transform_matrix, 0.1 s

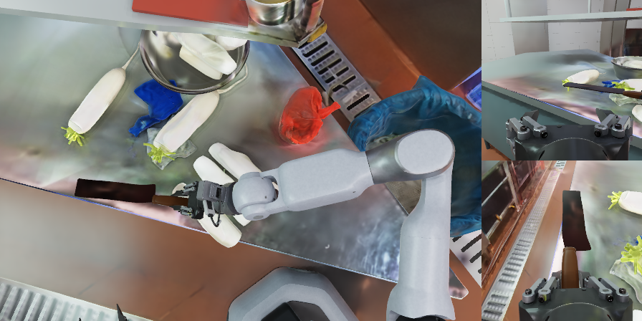R 541 39 113, 47 54 -70, 75 -66 -1, 27. L 412 321 187, 92 -27 -27, -28 -96 1, 90. Camera 323 -23 1260, 17 -12 -98, -59 -81 0
right matrix: 0.465 0.748 0.473 0.541 0.518 -0.663 0.540 0.039 0.717 -0.006 -0.697 0.113; gripper: 0.027
left matrix: 0.260 -0.278 0.925 0.412 -0.065 -0.961 -0.270 0.321 0.963 0.011 -0.268 0.187; gripper: 0.090

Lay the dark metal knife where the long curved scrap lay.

right matrix: 0.424 0.798 0.429 0.503 0.552 -0.603 0.576 -0.012 0.718 -0.008 -0.696 0.123; gripper: 0.000
